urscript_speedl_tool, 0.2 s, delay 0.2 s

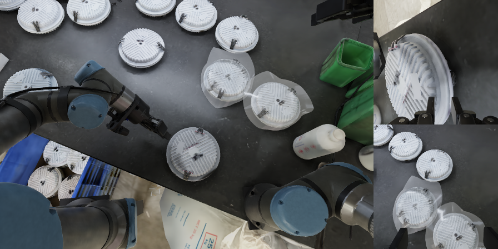R 316 320 344, -7 87 49, 99 2 12, 87. L -48 690 197, 61 70 -36, -61 71 35, 23. Camera 757, 4 95 32, 100 -4 0

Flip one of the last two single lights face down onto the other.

speedl(in_tool([0.000, 0.000, 0.000, 0.00, 0.00, 0.00]), a=5) # right
rq_move(0) # right
speedl(in_tool([0.000, -0.042, -0.170, 0.00, 0.00, 0.00]), a=5) # left
rq_move(138) # left
